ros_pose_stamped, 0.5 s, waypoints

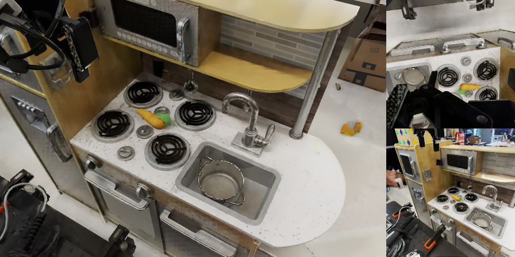R 444 7 529, 1 10 -100, 5 99 10, 88. Camera 220 -361 832, 56 34 -76, 52 -85 0
pose: {position: {x: 0.4439, y: 0.0067, z: 0.5293}, orientation: {x: 0.027, y: 0.998, z: 0.049, w: 0.006}}
gripper: {position: 0.0876}

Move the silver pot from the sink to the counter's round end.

pose: {position: {x: 0.5946, y: -0.0819, z: 0.3837}, orientation: {x: 0.119, y: 0.990, z: 0.074, w: 0.035}}
gripper: {position: 0.0882}
